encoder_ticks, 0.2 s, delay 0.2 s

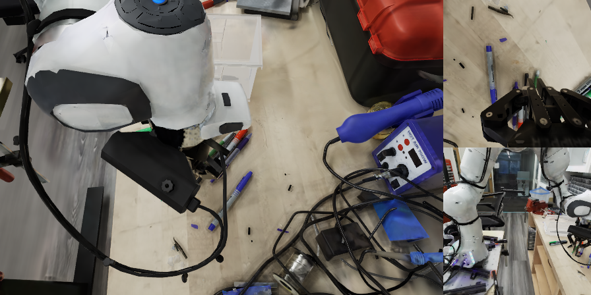R joints 1 28 0 -117 0 147 -49, 594 10 45, 0 0 -100, -76 65 0, 13. Camera 623 -206 546, 5 46 -89, 100 -9 1
2060,2371,2048,711,2052,3719,1486,13

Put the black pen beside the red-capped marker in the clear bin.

2053,2412,2050,742,2056,3729,1476,13
